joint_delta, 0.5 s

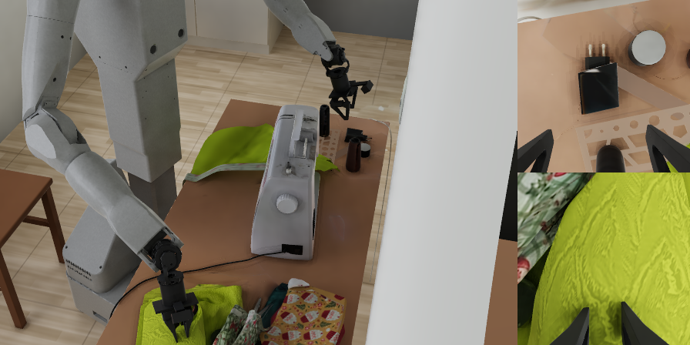R joints -10 -31 11 61 -67 -34 -35, 588 -535 66, 37 -28 -88, -61 -79 0, 23. L joints 2 57 -30 -86 85 39 -29, 493 485 117, 33 7 -94, 19 -98 -1, 75. Torso joints -65. Base. Camera 1281 -1222 1347, -44 64 -63, 83 56 0

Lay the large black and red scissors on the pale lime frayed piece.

R500499500500500500500490 L500500500500500500500501 B500500500
